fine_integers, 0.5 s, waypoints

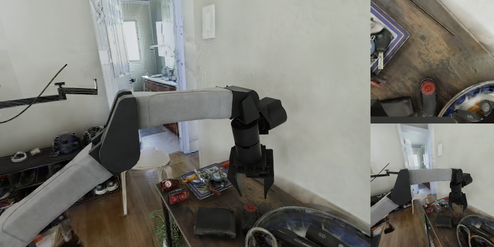R 535 -64 95, 31 10 -95, 66 -74 14, 56. Camera 218 -370 438, 40 86 -33, 90 -44 -6
53512,-6376,9482,28642,11353,5082,5584

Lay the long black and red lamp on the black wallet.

53398,-5251,8315,28275,13082,4854,5595
